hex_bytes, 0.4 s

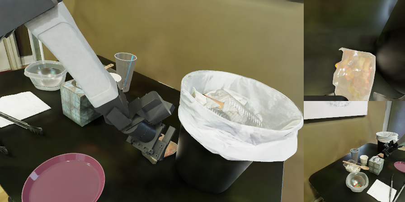R 68 452 415, 50 71 49, 78 -12 -62, 74. Camera 474, 8 53 84, 99 -15 0

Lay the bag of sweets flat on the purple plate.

80B8067F37F57F9802000
